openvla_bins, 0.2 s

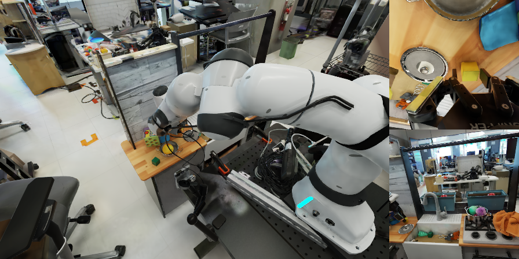R -106 -1 1078, 11 48 87, -94 -23 25, 50. Camera 781, -1 -72 -70

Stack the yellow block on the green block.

128 129 129 128 128 128 144
